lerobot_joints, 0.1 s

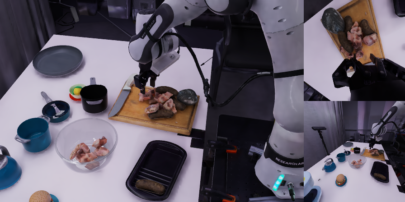R joints -26 30 -8 -118 10 149 -13, 489 -329 104, 1 1 -100, 47 88 1, 59. Camera 260 712 970, 15 -74 -66, -98 -20 0
{"j1.pos": -26.0, "j2.pos": 30.2, "j3.pos": -7.8, "j4.pos": -118.2, "j5.pos": 9.7, "j6.pos": 148.5, "j7.pos": -12.5, "grip.pos": 66}

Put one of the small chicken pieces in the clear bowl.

{"j1.pos": -25.5, "j2.pos": 36.2, "j3.pos": -8.1, "j4.pos": -115.0, "j5.pos": 10.9, "j6.pos": 151.3, "j7.pos": -10.7, "grip.pos": 66}
